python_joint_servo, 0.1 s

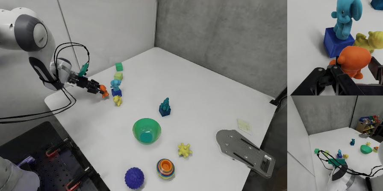R joints 38 58 10 -95 -81 112 -43, 555 310 77, 61 -59 -53, -59 -78 20, 52. Camera 195 -399 750, 53 49 -69, 69 -72 2
arm.servo_j([0.661, 1.011, 0.181, -1.651, -1.414, 1.948, -0.750])
arm.gripper.move(0.052)

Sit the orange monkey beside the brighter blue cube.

arm.servo_j([0.683, 1.065, 0.170, -1.588, -1.427, 1.926, -0.733])
arm.gripper.move(0.012)
